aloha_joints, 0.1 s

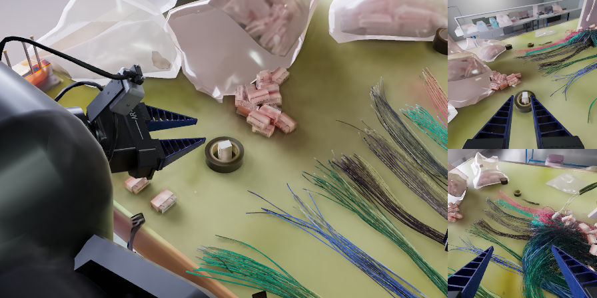R joints 0 -48 -12 -128 -51 60 -86, 440 -303 188, 78 25 -57, 30 -95 0, 103. L joints 11 30 -26 -114 -24 9 56, 397 116 80, 88 -42 -23, -46 -88 -14, 32. Camera -5 -282 687, 50 43 -75, 66 -75 1
[0.186, 0.529, -0.462, -1.985, -0.420, 0.155, 0.979, 0.31, 0.004, -0.837, -0.205, -2.233, -0.890, 1.049, -1.502, 1.00]

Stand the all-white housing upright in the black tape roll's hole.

done
